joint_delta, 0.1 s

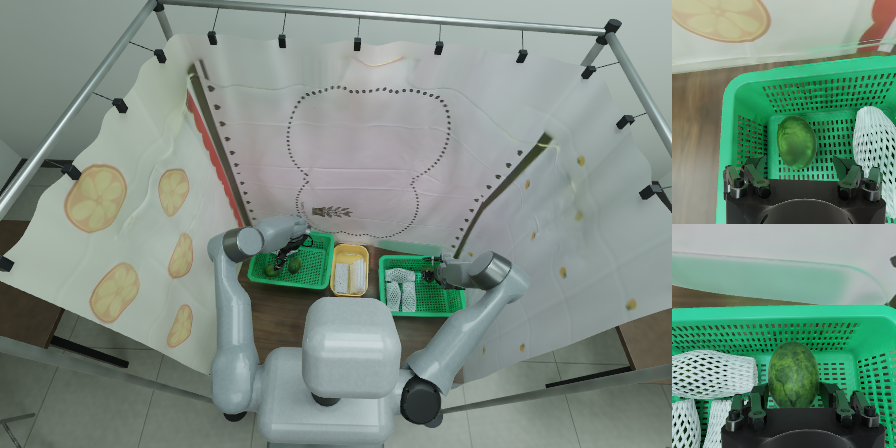R joints -120 -53 25 93 143 -5 -2, 507 -423 84, 34 1 -94, 2 -100 -1, 57. L joints -43 -80 123 -68 135 -27 -58, 535 236 110, -8 36 -93, 98 -13 -13, 78. Camera -86 -4 1468, 52 0 -85, 3 -100 2

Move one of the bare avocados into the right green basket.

R442502520473503520501496 L504507493499502498497501
